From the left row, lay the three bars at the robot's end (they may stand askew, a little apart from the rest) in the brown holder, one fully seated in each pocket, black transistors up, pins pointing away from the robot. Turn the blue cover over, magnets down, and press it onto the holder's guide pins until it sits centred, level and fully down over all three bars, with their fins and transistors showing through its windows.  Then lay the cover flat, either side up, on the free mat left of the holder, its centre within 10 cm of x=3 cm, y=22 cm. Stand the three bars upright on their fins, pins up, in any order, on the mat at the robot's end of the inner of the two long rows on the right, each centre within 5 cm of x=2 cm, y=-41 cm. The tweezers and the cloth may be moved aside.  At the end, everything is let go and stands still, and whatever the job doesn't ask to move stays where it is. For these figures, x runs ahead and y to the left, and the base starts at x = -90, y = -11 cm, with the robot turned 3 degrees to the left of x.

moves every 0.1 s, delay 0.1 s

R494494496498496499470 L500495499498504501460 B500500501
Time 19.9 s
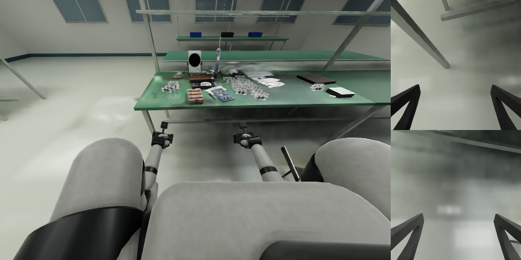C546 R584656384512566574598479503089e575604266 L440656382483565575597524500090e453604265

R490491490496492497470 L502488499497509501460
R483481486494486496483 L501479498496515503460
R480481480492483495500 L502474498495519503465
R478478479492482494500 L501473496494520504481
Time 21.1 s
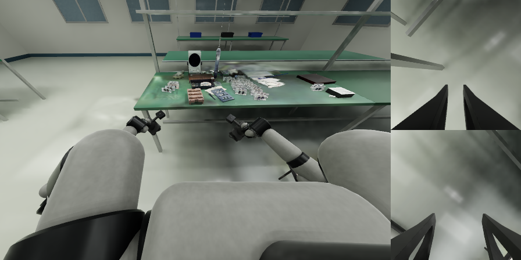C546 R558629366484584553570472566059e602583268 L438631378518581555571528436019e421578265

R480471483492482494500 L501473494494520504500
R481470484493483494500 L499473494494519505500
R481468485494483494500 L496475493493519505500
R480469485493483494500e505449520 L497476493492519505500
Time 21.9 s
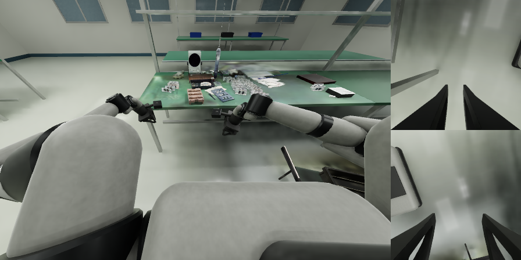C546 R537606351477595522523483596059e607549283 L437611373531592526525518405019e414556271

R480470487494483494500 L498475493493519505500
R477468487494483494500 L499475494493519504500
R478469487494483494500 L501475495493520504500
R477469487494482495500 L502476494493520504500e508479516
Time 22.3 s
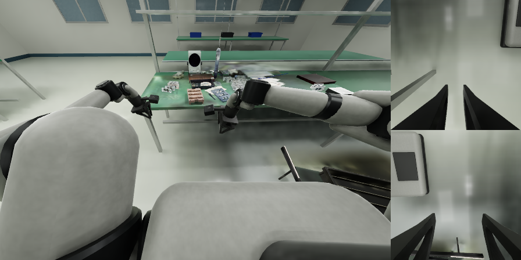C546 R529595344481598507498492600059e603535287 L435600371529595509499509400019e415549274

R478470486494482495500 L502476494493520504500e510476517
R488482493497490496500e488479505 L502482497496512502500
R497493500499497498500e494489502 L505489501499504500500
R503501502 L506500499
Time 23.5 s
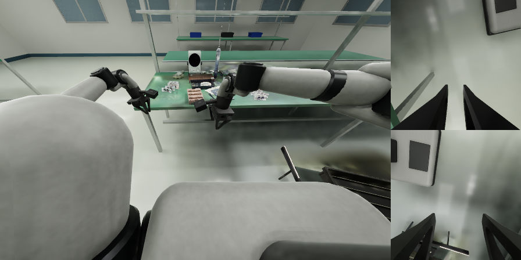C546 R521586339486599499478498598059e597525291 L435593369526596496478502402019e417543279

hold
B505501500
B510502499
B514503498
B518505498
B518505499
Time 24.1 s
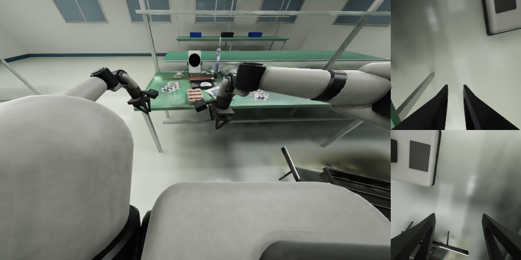C545 R521580342486599499480499598059e596520291 L436587373526596495476502403019e416538284

B519506499
B519505498
B519505498
B519505498
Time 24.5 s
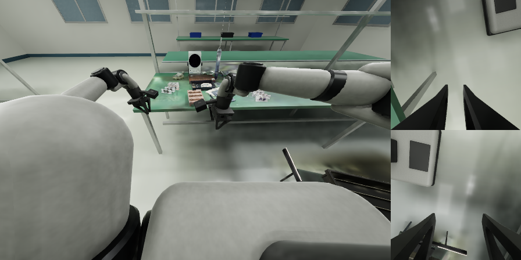C546 R522587345486599499480499598059e597526295 L436594376526596495477502403019e417544287

B518506498
B518506498
B518506498
B518505498
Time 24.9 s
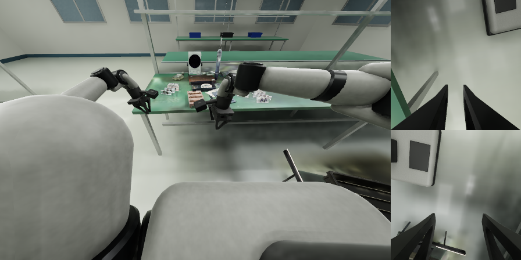C546 R523583342486599498479499598059e599523292 L437590372526596496477502403019e419541282

B519505498
B519505498
B519505498
B519505499
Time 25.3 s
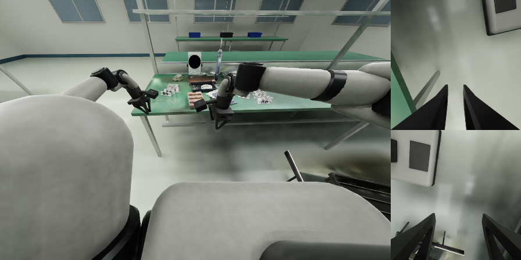C546 R522585342486599498478499598059e599524293 L436592371526596496479502402019e419542281

B518506499
B518506498
B518506498
B518505498
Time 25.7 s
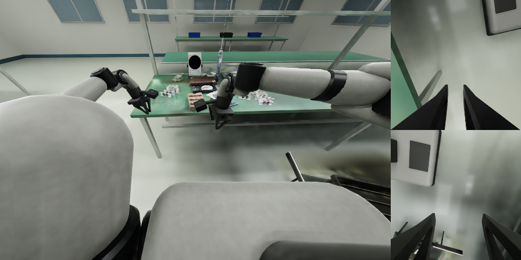C546 R521588339486599499480499598059e597527289 L436594370526596495477502403019e417545281

B519505498
B519505498
B519505498
B519505498
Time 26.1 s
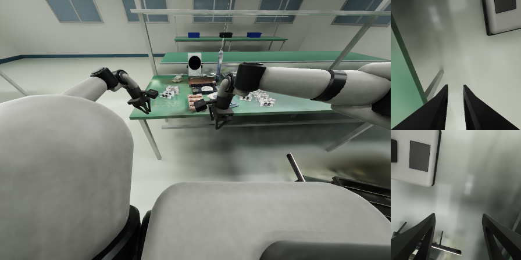C545 R523584343486599499480499598059e599523293 L438591374526596495477502403019e419541285

B518505499
B518506499
B518506498
B518506498
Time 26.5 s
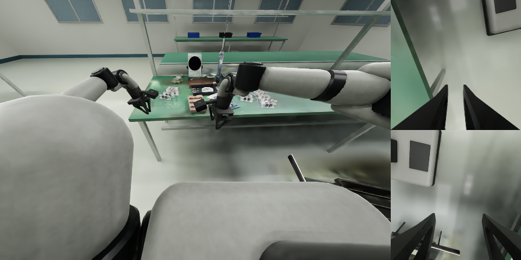C546 R521586341486599498479499598059e597525292 L435593371526596496478502403019e417543282

B519505498
B519505498
B519505498
B519505498
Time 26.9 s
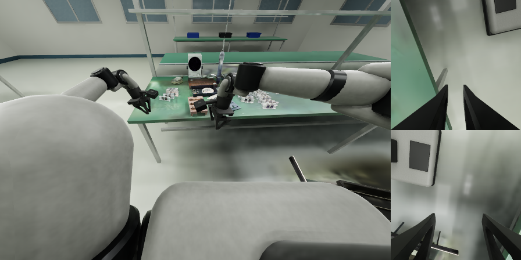C546 R523583341486599498479499598059e598523291 L437590371526596496477502403019e418541281

B518506498
B518506498
B518506498
B518505498
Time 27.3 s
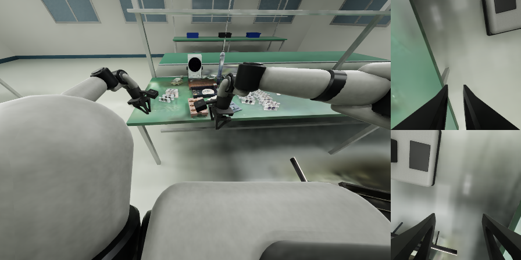C545 R519582344486599499480499598059e595521294 L434589375526596495477502403019e415539285

B519505498
B519505499
B519505499
B519505498
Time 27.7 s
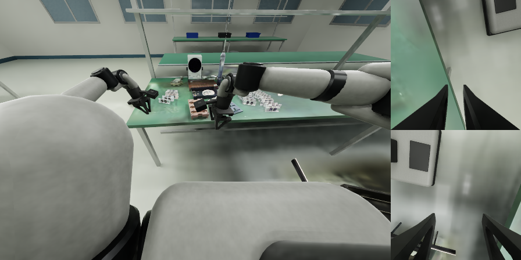C546 R523585342486599499480499598059e599525292 L438592373526596495477502403019e419543283

B518505498
B518506498
B518506498
B518506498
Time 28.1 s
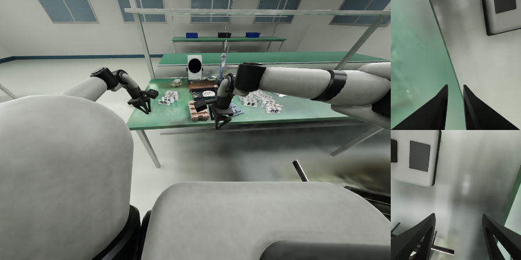C546 R523585344486599498479499598059e599524294 L438592374526596495477502403019e419542285

B519505498
B519505498
B519505498
B519505498
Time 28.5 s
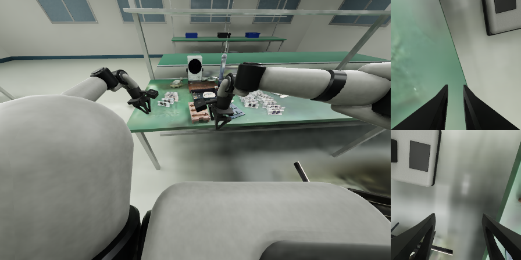C546 R523584342486599498479499598059e599524293 L438591373526596496477502403019e419542283

B518506498
B518506499
B518506499
B518505498
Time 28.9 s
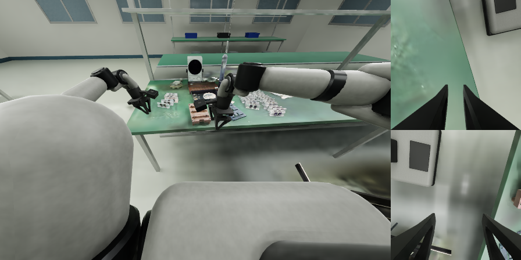C546 R525585342486599498479499598059e601525292 L439592372526596496477502403019e420543283

B519505498
B519505498
B519505498
B519505498
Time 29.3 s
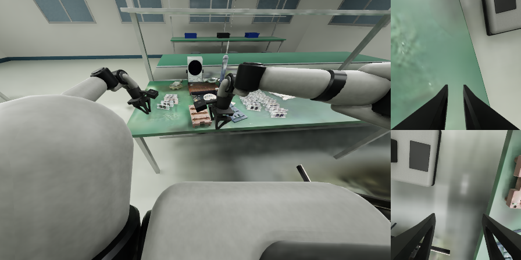C546 R523584342486599498479499598059e598523292 L437591372526596496477502403019e418541283

B518505498
B518506498
B518506498
B518506498
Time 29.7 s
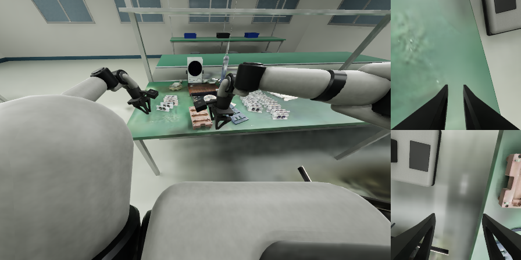C546 R519584342486599498479499598059e595523293 L433591373526596496478502403019e415541283

B519505498
B519505498
B519505498
B518505499
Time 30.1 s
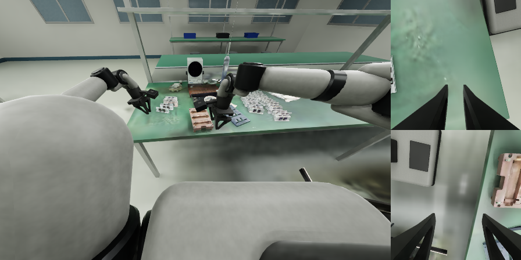C546 R525587341486599498479499598059e601526291 L440594371526596496477502403019e421544281

B518506499
B518506498
B518506498
B519505498
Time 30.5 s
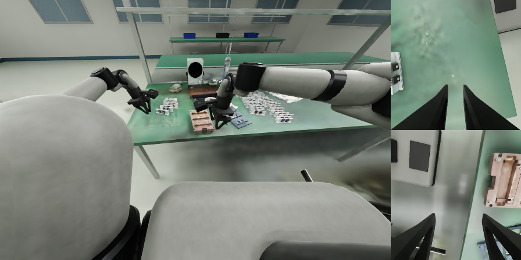C546 R521584343486599498478499598059e598523294 L435591372526596496478502402019e418541283

B519505498
B519505498
B519505498
B518505498
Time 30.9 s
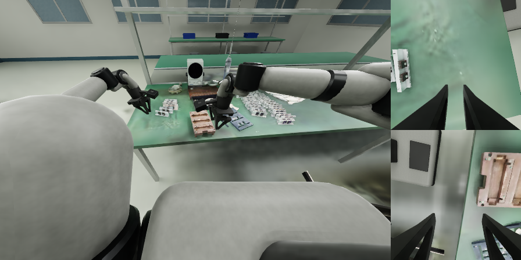C546 R525583342486599499480499598059e600523291 L439590373526596495477502403019e420540283

B518506498
B518506498
B518506498
B519505498
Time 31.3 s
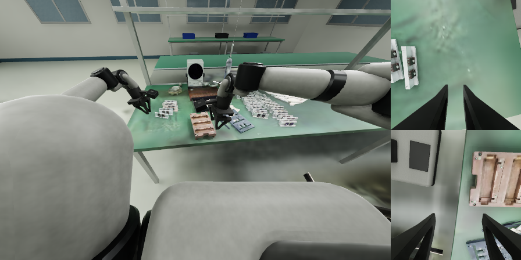C546 R522585342486599499480499598059e597524291 L437592372526596495477502403019e417542283

B519505498
B519505498
B518505499
B518506499
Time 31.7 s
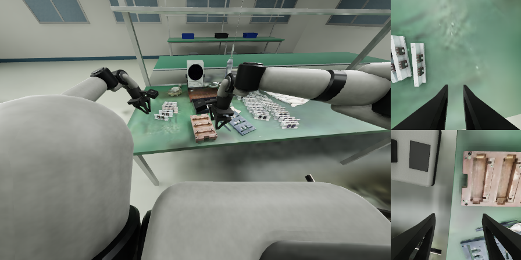C546 R525585342486599499480499598059e600525292 L439592373526596495477502403019e420543284

B518506498
B518506498
B519505498
B519505498
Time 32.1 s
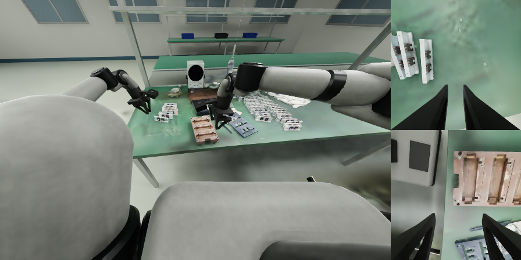C546 R521584342486599498479499598059e596524292 L435591372526596496478502403019e416542282

B519505498
B519505498
B518505498
B518506498
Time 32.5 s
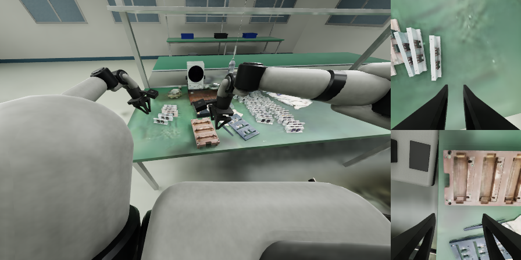C546 R519586342486599498479499598059e595525293 L434593372526596496478502403019e415543283

B518506498
B518506498
B514504499
B509503500
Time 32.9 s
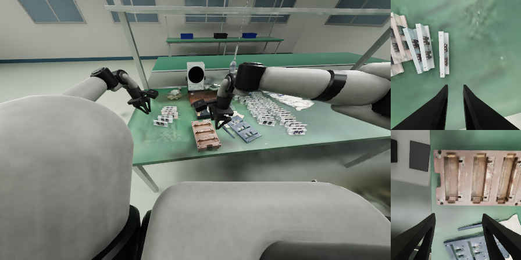C545 R521584343486599498480499598059e597523293 L436591373526596495477502403019e417541284

hold
hold
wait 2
L500513507
L501522513
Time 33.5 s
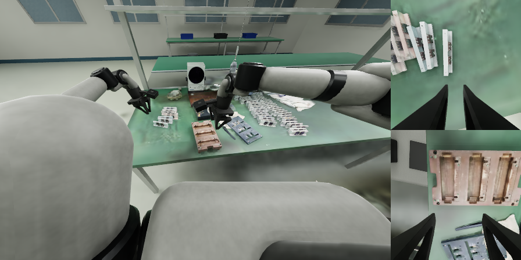C546 R522585341486599498479499598059e598525292 L436593372526596496478502402019e419543282

L503526515
L505514510e509494510
L503511506501500501500e505488506
L500506506
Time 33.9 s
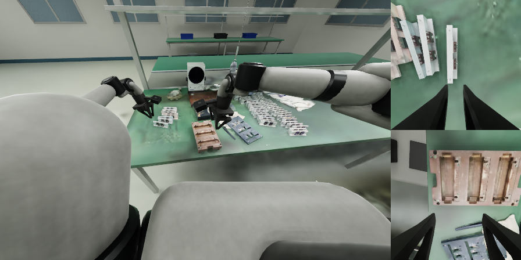C546 R522585341486599498479499598059e598525292 L437603374526596493478499402019e422546287

L499505507503499500500
L499509504
L501509503e504494504
L500508503e505492505
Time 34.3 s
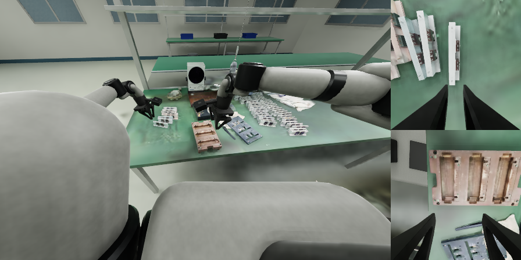C546 R522585341486599498479499598059e598525292 L437606375525597494479500402019e423545287

L501504504
L502501507
L502504505
L501502504
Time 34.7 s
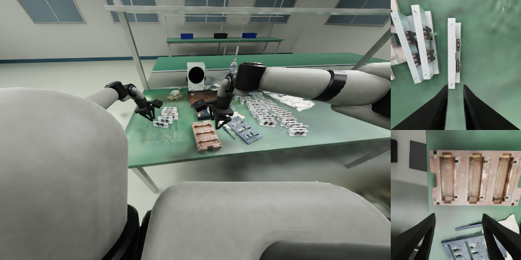C546 R522585341486599498479499598059e598525292 L437609375526596494479500402019e424543288

L499501503e502495502
L499499503e502495502
L500497503
L502496504
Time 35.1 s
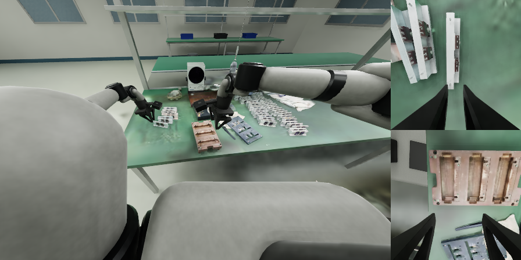C546 R522585341486599498479499598059e598525292 L436611375525597494479499402019e425543289

L502496504
L502498502
L502499501
hold
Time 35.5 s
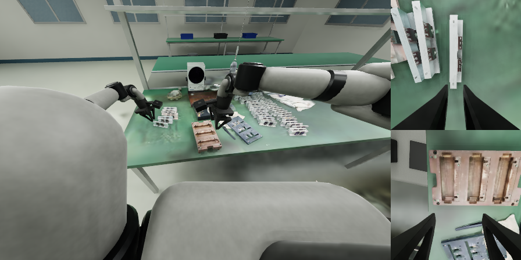C546 R522585341486599498479499598059e598525292 L436610376525597495479500402019e425543289

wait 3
L500502501
L501504502
L501508501
L501509501
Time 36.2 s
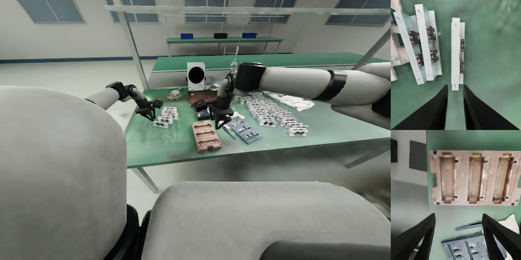C546 R522585341486599498479499598059e598525292 L438610377526596496479501402019e425543290

L498508500e504497504
L498509499e504496504
L499507500
L502504501
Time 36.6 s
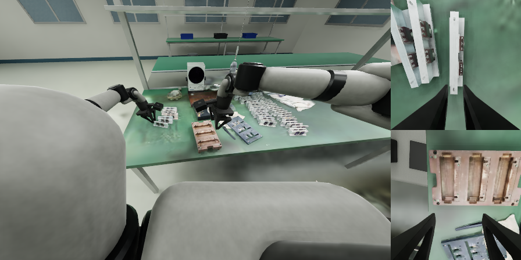C546 R522585341486599498479499598059e598525292 L436613376525597495479500402019e426543290

L501506500
L500508500
L500508499
L499507499
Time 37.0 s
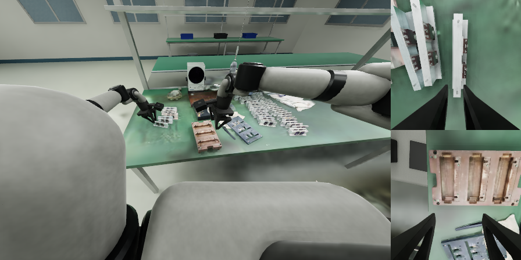C546 R522585341486599498479499598059e598525292 L437614377526596496479501402019e427543291

L498505499e504497503
L498504499e504496503
hold
L501499502500501500481
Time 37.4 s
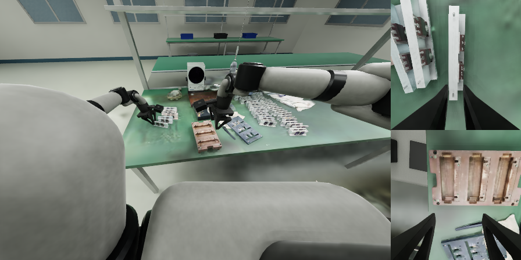C546 R522585341486599498479499598059e598525292 L436616376525597495479500402019e428543292

L502500501500501500481
L500502499500500500492
L498502498499500500492
L499501499500500501492
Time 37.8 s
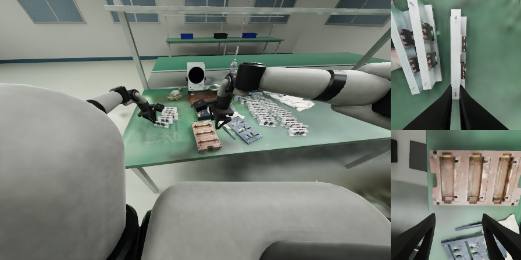C546 R522585341486599498479499598059e598525292 L437615377526596496478502402009e428542292

hold
hold
hold
hold
R497499502504499501461 L499492499
